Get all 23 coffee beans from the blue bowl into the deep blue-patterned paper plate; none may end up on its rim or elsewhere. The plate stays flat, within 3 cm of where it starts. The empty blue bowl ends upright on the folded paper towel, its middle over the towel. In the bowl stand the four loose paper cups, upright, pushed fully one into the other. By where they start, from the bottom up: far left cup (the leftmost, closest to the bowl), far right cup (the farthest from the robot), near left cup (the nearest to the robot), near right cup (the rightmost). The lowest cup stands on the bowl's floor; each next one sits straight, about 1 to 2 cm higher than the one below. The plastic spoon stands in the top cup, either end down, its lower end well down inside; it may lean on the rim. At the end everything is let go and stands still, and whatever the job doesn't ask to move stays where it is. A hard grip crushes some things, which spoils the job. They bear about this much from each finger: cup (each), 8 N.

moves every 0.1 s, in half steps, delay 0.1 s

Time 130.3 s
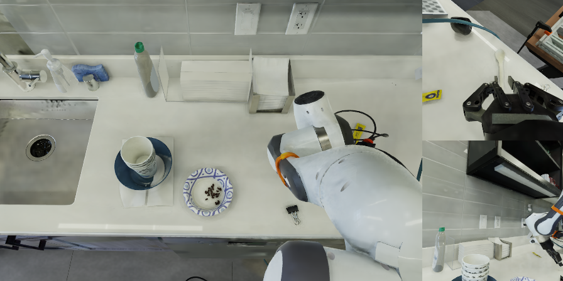C563 R589704309541582460430500429032e538580241

R505510494500498500500
R509518489
R512524484500496500500
R512524484
R512522486
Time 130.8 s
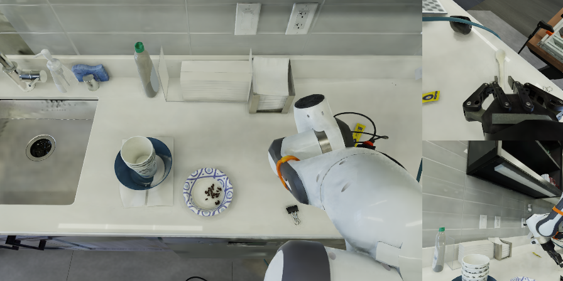C563 R590707308542582460431500427032e538580241

R509520489
R511518491
R511520494
R512518495
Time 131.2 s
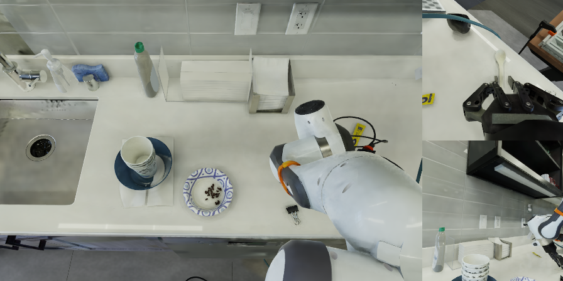C563 R591709306542582461432500427032e538580241

R510516498
R508512499
R506510502
R506510502
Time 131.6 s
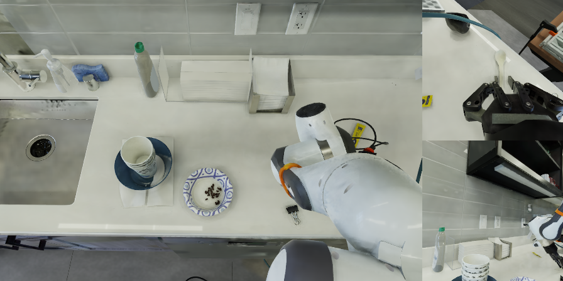C563 R592709305542582461432500427032e538580241

R506510502
R506510502
R505510504
R502508504
R500506506
R499502507
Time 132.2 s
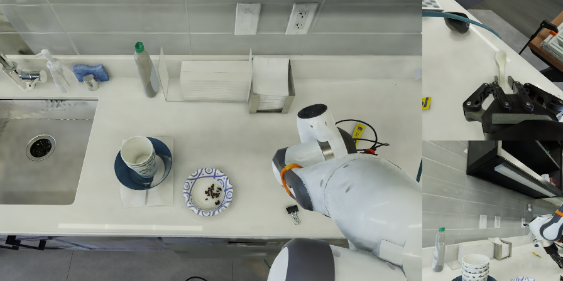C563 R592711305541582460432499427032e539580242

R499500507
R500498506
R502498504
hold
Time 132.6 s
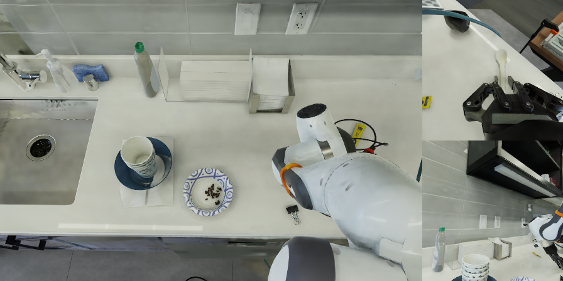C563 R592711306541582461432500427032e539580242

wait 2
R500498497
R498498496
R498498496
R498498496
R498498496
R498498496
R500498497498498499468
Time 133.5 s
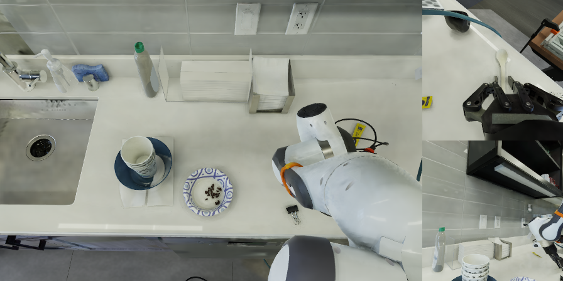C563 R592711306541582461431500427032e539580242

R500498497498498499468
R498498499500498500471
R498498499500500500481
R498498499500500500490
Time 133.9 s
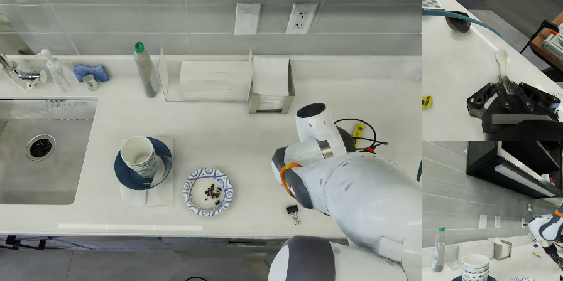C563 R592711306542582461432500427010e539580242

R498498499500500500490
R496466499502500501490
R490434499502502501490
R451402507513512501490
R412380515524522503490
R367380521537532503490
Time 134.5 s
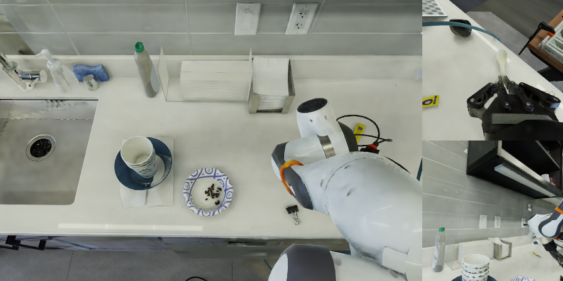C563 R589702307541583462429503430010e536577237

R340390519544538504490
R326402512547540504490
R326410507549542505490
R330414505550544504490
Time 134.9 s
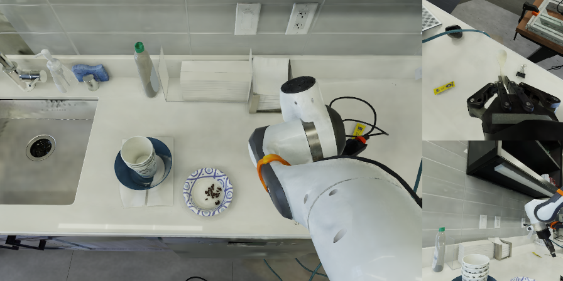C563 R565686313535590474417517447010e530571224

R333416508550544504490
R335416512551544505490
R335418517553544507490
R337418522554544505490
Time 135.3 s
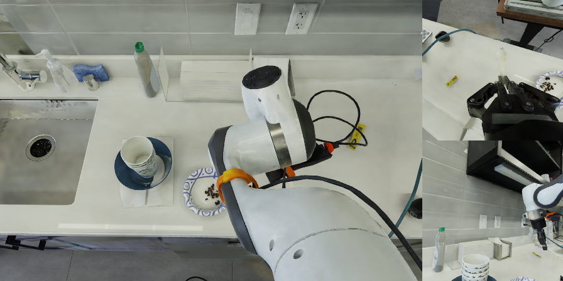C563 R540673316532594489408528472010e524567211

R337420524556544506490
R337420524554544508490
R336420526554544508490
R337420527552544508490
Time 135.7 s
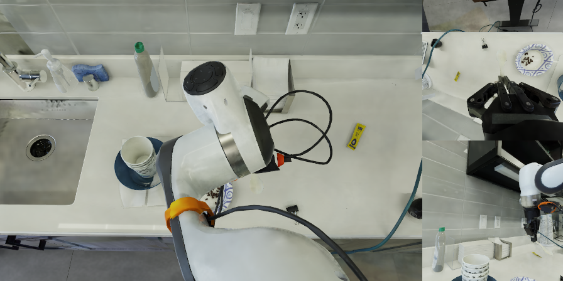C563 R516660320532595508405532501010e520566202

R338418530552544508490
R337422537553544507490
R337426543554544505490
R333440545554544505490
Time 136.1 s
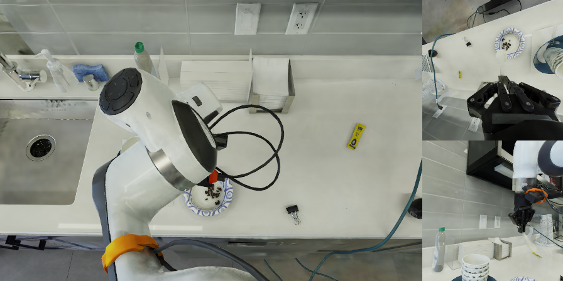C563 R491648323534590526408526530010e516567198

R327454548551546505490
R323476549550548507490
R318490553549548508490
R336506553543544509490
